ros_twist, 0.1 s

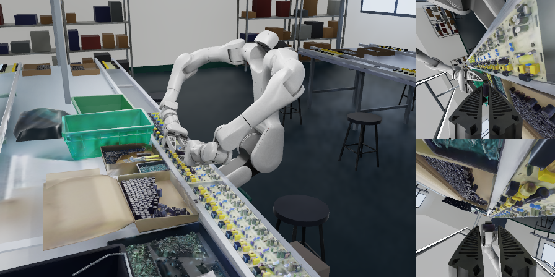R 449 140 157, 9 97 -23, -93 0 -38, 52. L 450 153 152, 13 -93 -34, 35 36 -86, 16. Camera 906 1753 826, -32 -88 -34, -94 34 0

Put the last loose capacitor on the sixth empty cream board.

right_twist: {linear: {x: 0.000, y: 0.000, z: 0.000}, angular: {x: 0.00, y: 0.00, z: 0.00}}
right_gripper: {position: 0.053}
left_twist: {linear: {x: -0.002, y: -0.005, z: -0.001}, angular: {x: 0.00, y: 0.00, z: 0.00}}
left_gripper: {position: 0.012}
